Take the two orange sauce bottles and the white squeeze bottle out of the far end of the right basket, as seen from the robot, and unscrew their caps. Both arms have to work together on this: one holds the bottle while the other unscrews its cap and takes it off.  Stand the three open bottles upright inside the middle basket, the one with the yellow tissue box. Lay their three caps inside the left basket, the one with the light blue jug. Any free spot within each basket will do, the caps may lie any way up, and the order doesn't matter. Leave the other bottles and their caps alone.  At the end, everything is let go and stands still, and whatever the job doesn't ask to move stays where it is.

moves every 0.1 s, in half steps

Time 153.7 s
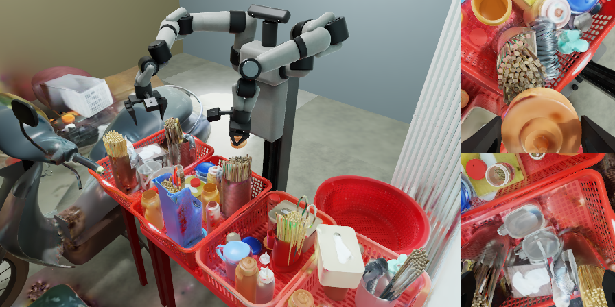C534 R432648517504600494410501456090e456582599 L510653499486596524499475597055e582569518

L528456462506468495490
L523462472506474497490
L517470477504480499490
L508480491503490500490
L499488501
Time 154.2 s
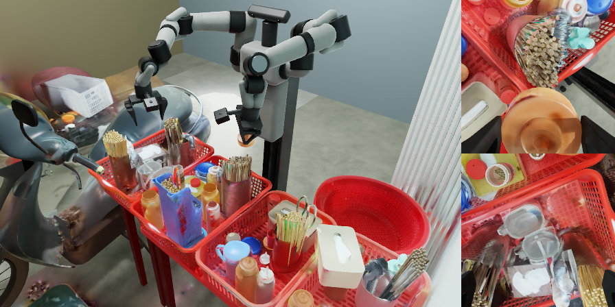C534 R432648517504600494410501456090e456582599 L515648492486596524482474595055e584568520

L495492507
L495492507
L495492507
L495492507
L497494503
hold
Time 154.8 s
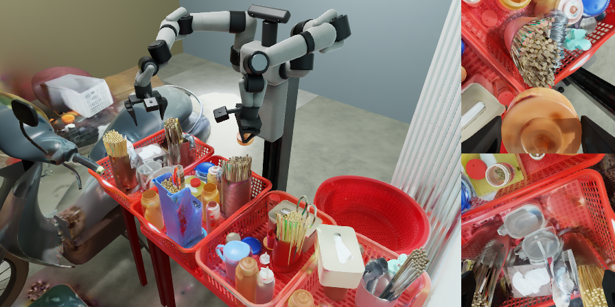C534 R432648517504600494410501456090e456582599 L514647493485596525482473594055e583568519

hold
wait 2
L500514494503496500490e495506494
L498554480510488499490e479520476
L500610457514476498490e460544455
L516674446519468491490e445570439
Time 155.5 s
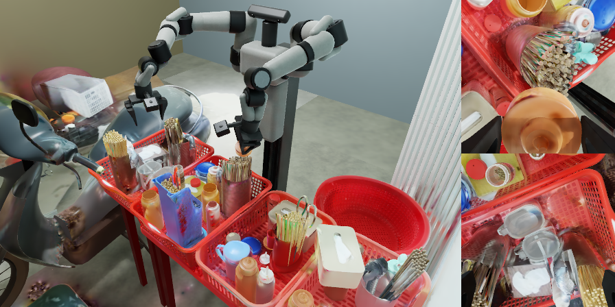C534 R432648517504600494410501456090e456582599 L514659486480594529471466590055e579573515

L531706445518462490490e438592434
L545718446511460485490e441604440
L559714455505462482490e446610452
L563692468498468483490e455604465
L558650481497476484490e470586479
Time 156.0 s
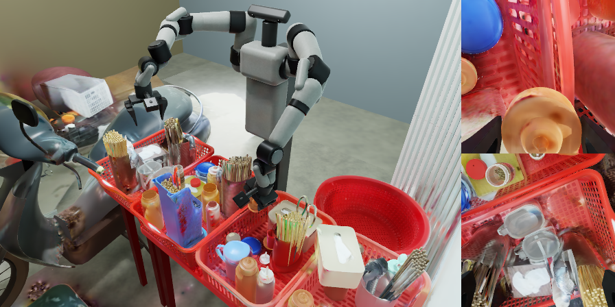C534 R432648517504600494410501456090e456582599 L527708473482594527439467573055e567596503

L539592489496486490490e481556488
L513538494496496496490e492522497
L499508496
L500504497
L502504496
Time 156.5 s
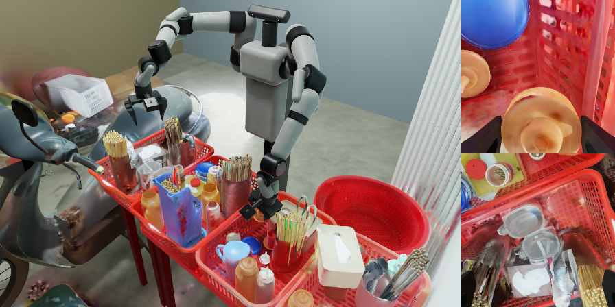C534 R432648517504600494410501456090e456582599 L530716473484595526436470570055e565602501

L502502496
L501502499
hold
hold
hold
L499530501
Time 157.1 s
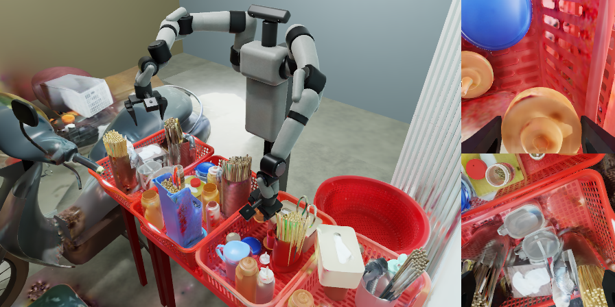C534 R432648517504600494410501456090e456582599 L530717472484596524436471571055e565603501

L500560500
L504564507
L504564513
L497566505
L497550503
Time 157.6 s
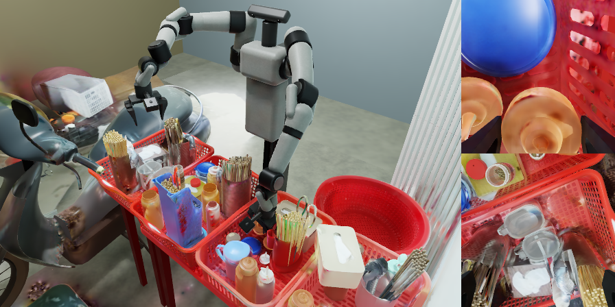C534 R432648517504600494410501456090e456582599 L530732471484596523435472571055e560614501

L502538511
L498526504
L497514500501500501514
L497506503501500501511
L500502503501500501510
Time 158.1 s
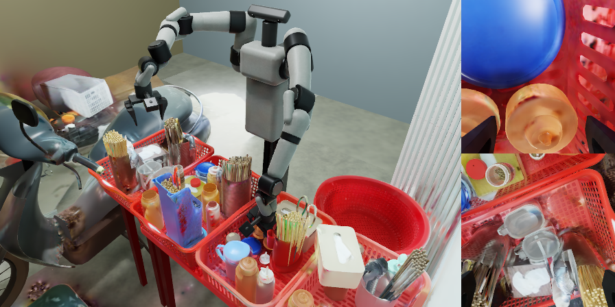C534 R432648517504600494410501456090e456582599 L530736472485596524436472571063e559618501

hold
hold
hold
hold
hold
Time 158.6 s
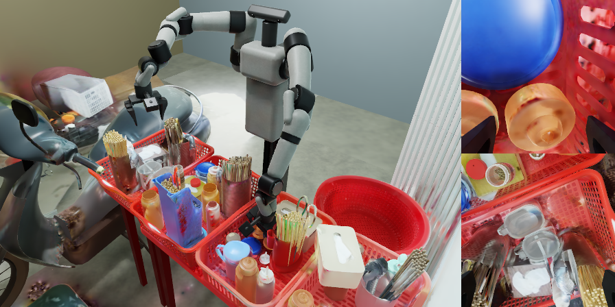C534 R432648517504600494410501456090e456582599 L530736472484596524436471571064e559617501

hold
L499488501
L500478500
L500458497
L500438492
L503420489
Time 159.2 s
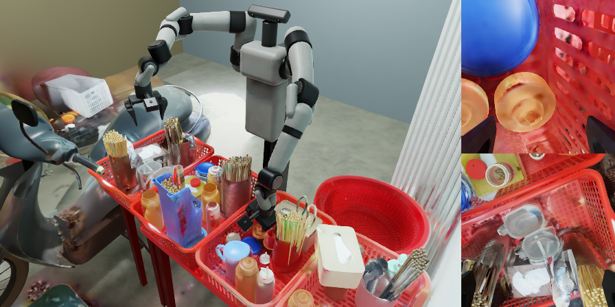C534 R432648517504600494410501456090e456582599 L529728473483595526437470571064e562611501

L505408490
L505394490495498497500
L505388490493498495500
L505386490489498494525
L505390490485498492525
